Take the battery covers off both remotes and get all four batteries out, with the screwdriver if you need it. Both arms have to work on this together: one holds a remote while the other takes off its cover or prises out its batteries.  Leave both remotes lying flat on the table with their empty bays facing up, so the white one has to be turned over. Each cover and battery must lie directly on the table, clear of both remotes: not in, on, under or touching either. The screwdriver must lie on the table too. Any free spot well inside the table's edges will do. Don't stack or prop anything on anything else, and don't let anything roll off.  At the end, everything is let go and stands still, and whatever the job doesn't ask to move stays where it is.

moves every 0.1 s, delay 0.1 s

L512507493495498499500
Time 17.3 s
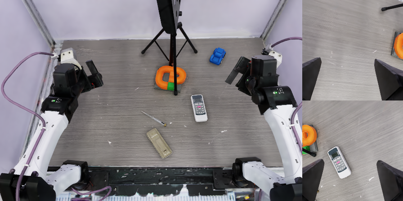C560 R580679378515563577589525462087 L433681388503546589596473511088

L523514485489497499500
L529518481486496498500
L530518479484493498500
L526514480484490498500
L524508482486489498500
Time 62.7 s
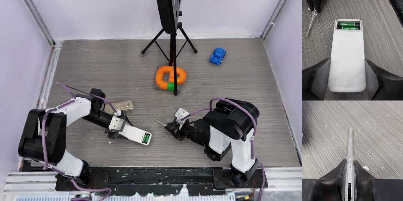C560 R510734360419526553554499584012 L474721347584549478466516407054

R500500500500500500488
R500500500500500500488
R500488500
R500475500
R500464500
R502465498
R504492496494500494490
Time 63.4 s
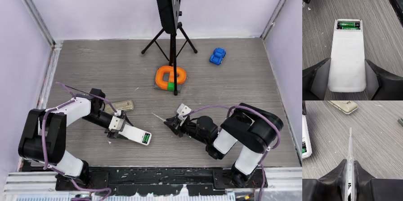C560 R509718361417516554554497584012 L474721347584549478466516407054

R504513496492500492490
R503526496491500491490
R502524497492500492490
R501516499495500495490
R500511500496500497490
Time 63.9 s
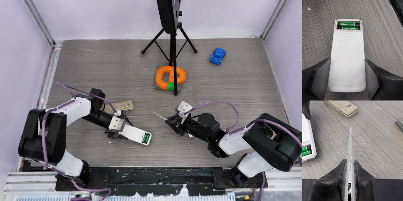C560 R510720360418523553554498584012 L474721347584549478466516407054

R499507501
R498503501
R498500501
R499498501
hold
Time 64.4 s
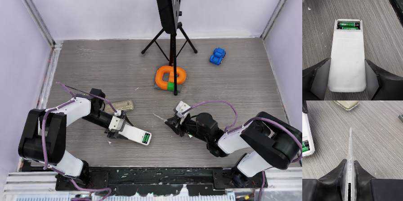C560 R510722360419526552554499584012 L474721347584549478466516407054

hold
R500494497494504499490
R500490494488509499490
R501485492482513498490
R502485489479515498490
R507497489474517494490
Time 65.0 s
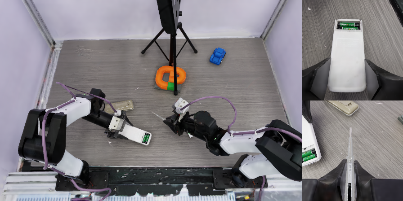C560 R508713359422528556560507580012 L474721347584549478466516407054

R511509487471518492490
R513512487470518491490
R513510487471518492490
R512505488473518493490
R511502488474518494490
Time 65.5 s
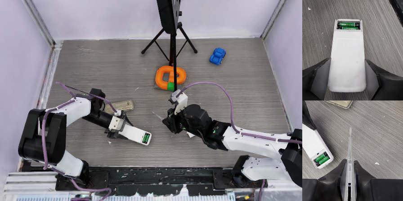C560 R508712357435550557574525563012 L474721347584549478466516407054

R511501488474518494490
R511502489474518493490
R511506490473518493490 L512501509501502499490
R511508489473517492490 L523502517501504498490
R512509489473517492490 L533503526502506497490
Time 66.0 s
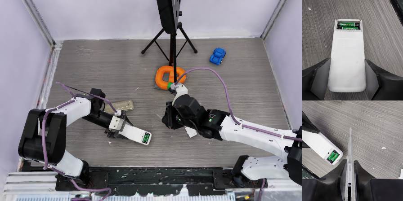C560 R508708355447567552585536539012 L475722348584549477465517408054

R512508490475516493490 L537503531502506497490
R511507490480513495490 L530501527502504496490
R512508491482511495490 L526499523502503496490
R511507491484509496490 L522499520501503496490
R508505493486508496490 L522499518500503496490
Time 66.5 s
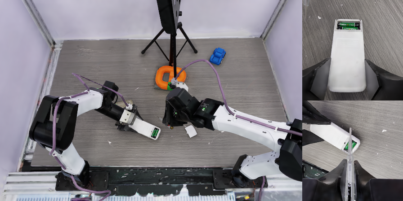C560 R509708353458580543591538518012 L485723356583549472459519411054

R507504494488508497490 L521499515500503496490
R507504494489506497490 L518498512500502496490
R507504495491505498490 L515497509500502496490
R507503496487508497490 L512497507499501496490
R507502496482511497490 L510497506499501496490
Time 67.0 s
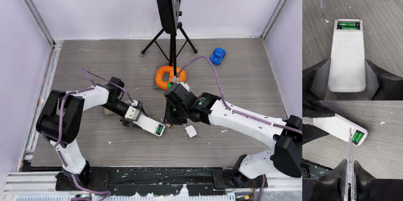C560 R510708353462585538592538508012 L489724360582549471456521412054

R506502496478514496490 L509497504499501496490
R508504495475515495490 L509497504499501496490
R511508491474516495490 L509496503499501496490
R512508490473516495490 L509496503499501496490
R513509489472516495490 L507497503499500497490
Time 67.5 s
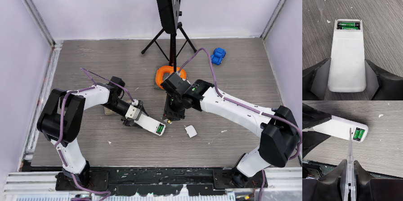C560 R510708356470592524593534483012 L490724360583548470456521413054

R511508489472516495490 L505498502
R510507488478511496490 L502499501
R509505486485507496490
R508502485490503497490
R507500488493502498490
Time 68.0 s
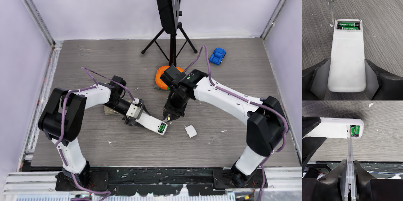C560 R511710355475597509590526466012 L491723361584546470457521412054

R506500490494502498490
R506500491495501498490
R505500493496501498490
R503500495497501499490
R502500498
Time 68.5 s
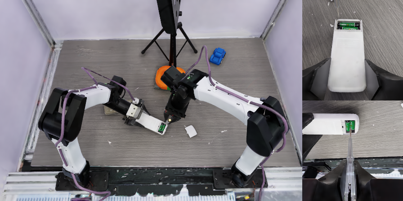C560 R512710353477597505590523464012 L491723361584546470457521412054

hold
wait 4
R500503502
R500506503
R499509504
R499511505501499501490
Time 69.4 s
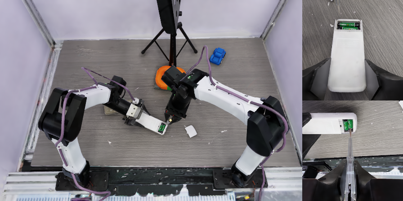C560 R513710353477597504590523462012 L491723361584546470457521412054

R499514505
R499513503
R500513501
R500511499
R501510498
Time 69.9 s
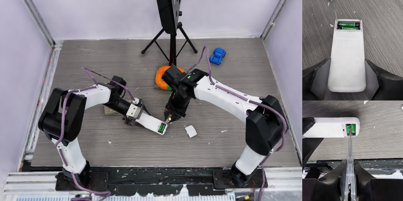C560 R512711355476597506589525462012 L491723361584546470457521412054

R502510498
R502510498
R502508498
R500505499
R500502500
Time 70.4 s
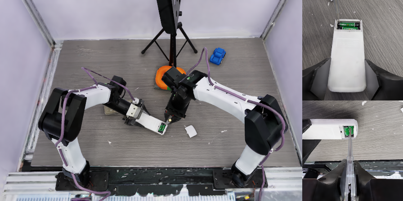C560 R513714354477597505590524463012 L491723361584546470457521412054

hold
hold
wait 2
R502500502
R503500504499499500490
R504500507
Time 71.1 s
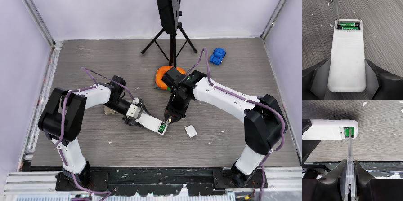C560 R513714355476597505590524464012 L491723361584546470457521412054

R505499508
R502497506
R501495504
R499494503
R499494503
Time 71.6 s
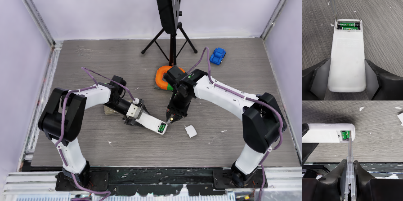C560 R514715356476597503590523464012 L491723361584546470457521412054

R499498504
R498501504500500500490
R497504504
R496507504499499500490
R497504503
R498501503
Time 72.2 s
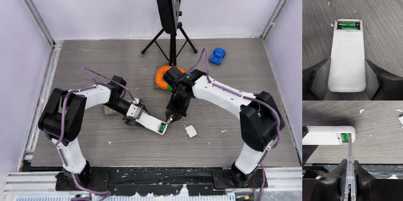C560 R514718357477597502591523464012 L491724361583546470457521412054

R500498504495498503490
R501498506489497505490
R501498507484496507490
R502498508483495508490
R502497507483494508490 L501498499
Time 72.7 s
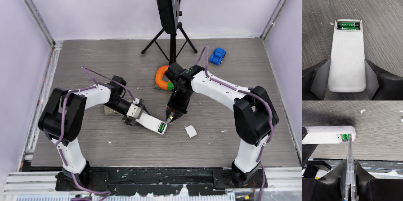C560 R514718358471595487590522463012 L491724361583547471457521412054

R503497508484494508490 L501498498
R502496507490496506490 L501498498
R502496506495497504490 L501498497
R502496505 L501498497
R501496506 L501498497
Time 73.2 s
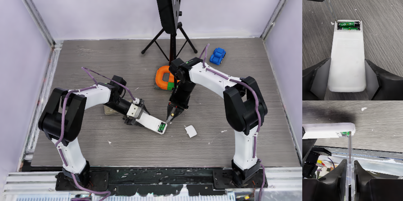C560 R514719359466590471590523464012 L491724361583547471457521412054

R502488504508502498490 L501498498
R503481501514504495490 L500498498
R502474496521505492490 L500499498
R503469491526507490490 L500500498
R498472491525507491490 L498503499
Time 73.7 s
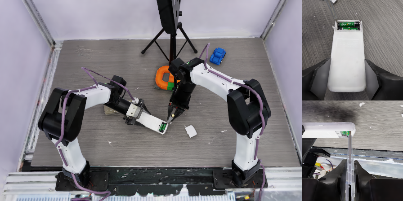C560 R515715356471594481592521466012 L492722361585542470457523413054

R495478493521508494490 L495506500500500505490
R494488494515508495490 L496506501500500504490
R497497495509507495490 L497505502501500504490
R496501496506506497490 L498504504502499502490
R495501497505505498490 L499502505
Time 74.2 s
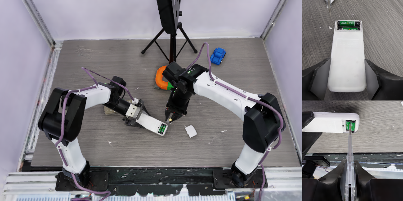C560 R513709354476597499591523466012 L491723360584545469457520412054

R494501496504503499490 L500501504
R493500494503502500490 L501500504
R493501494503502501490 L501500504
R493502494502502500490 L501500503
R495502495 L501500502
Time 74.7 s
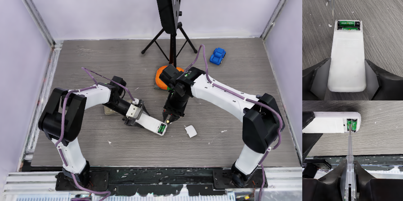C560 R511711353476597501591522465012 L491723360583546470457521412054

R496499497
R498499498
R499499498
R499499498
R499499498
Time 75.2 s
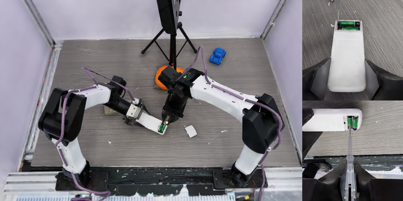C560 R510711352476597501591523465012 L491723361584546470457522412054

R499499498
R500499498
R500498499
R500497500
R500496500
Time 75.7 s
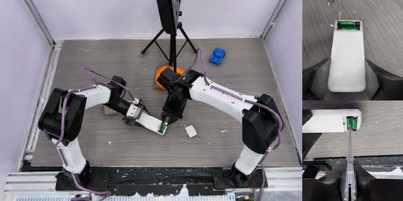C560 R510712352477597502591522464012 L491723361584546470457521412054

R500497500
hold
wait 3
R498505496497499502490
R496509494494498504490
R495511492493497505490
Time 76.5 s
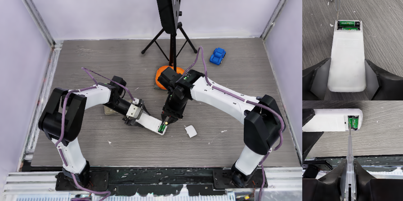C560 R510712352476597502590523464012 L491723361584546470457521412054

R495508494494498504490
R494508494494497504490
R494509494493497504490
R495512494492497504490
R495514493491497504490
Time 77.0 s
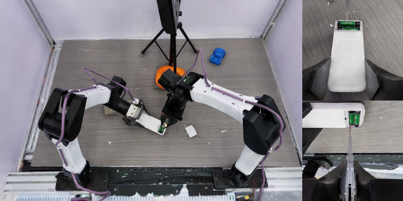C560 R508713349472596497590526465012 L491723361584546470457521412054

R496515494491497504490
R497513496492498503490
R499510498494498502490
R499508499495499501490
R500508499496499501490
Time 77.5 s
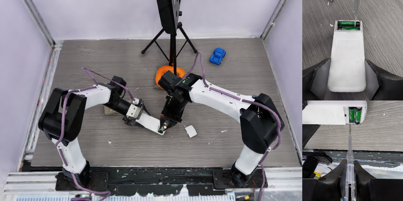C560 R507714348469595493590527465012 L491723361584546470457521412054

R500508500496499500490
R500508500496499500490
R501507500496499500490
R500504500
hold
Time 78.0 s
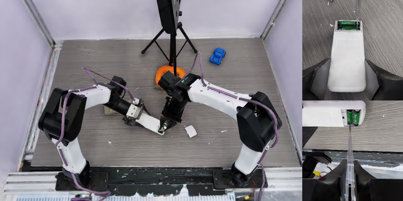C560 R507717348469594489590525465012 L491723361584546470457521412054

hold
hold
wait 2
R497502496
R495504491501501499490
R495504492
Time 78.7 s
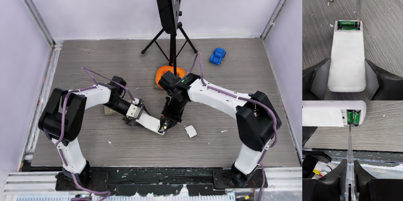C560 R507717347468594489590526465012 L491723361584546470457521412054

R497503493
R498500497
R499499498
R499502499
R499505500
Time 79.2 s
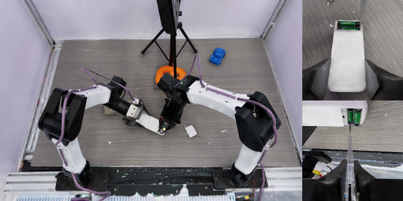C560 R506718346468594489590526465012 L491724360584546470457521412054

R500508502
R500510504502502499490
R500509504502502498490
R501507503
R500506500508504495490
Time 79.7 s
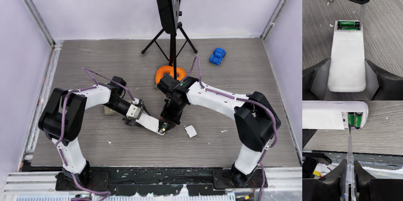C560 R506719347468594490590527464012 L491724360584546470457521412054

R499505497515506492490
R497504494521507490490
R497499494525509490490
R499497497519508493490 L500498501
R500497500512506496490 L500498502
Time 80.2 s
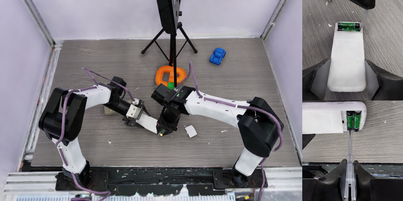C560 R505722344478597511590525465012 L491724360583546469457520412054

R501496502506504499490 L501498502
R501496502504503500490 L501498502
R502490499499500502490 L501498501
R503484497494498504490 L500498501
R504478497489497506490 L500498501
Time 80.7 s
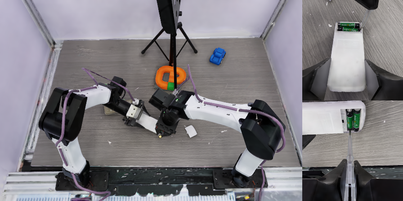C560 R505722344479597513590524464012 L491724360584545469457521412054

R505473496485495508490 L500498501
R505468496482493509490
R505468495482492510490 L499501502
R504477495486493507490 L498501502
R503487493490494504490 L498501502
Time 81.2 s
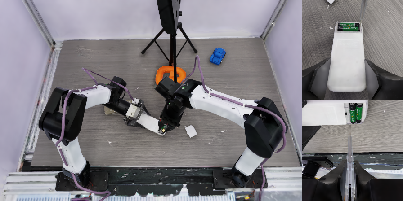C560 R506713345469595497588527462012 L492723360584544469457521412054

R501495492493495501490 L498501502
R500496495495496501490 L499500502
R499496498497498501490
R498495500
R499496501 L501498501
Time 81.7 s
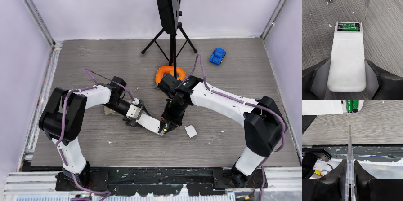C560 R507712343469594490590526464012 L491724360584546469457520412054

R500498501 L501498501
L501498501
L500498501
hold
hold
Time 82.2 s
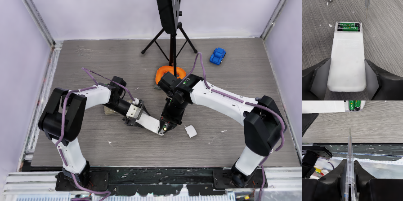C560 R507712344468594490589526464012 L491724360584546470457521412054

hold
R505497504504493501490
R510493508508487503490
R514490511511481505490
R516486512514478506490
R516484511515476507490
R516482511516475508490
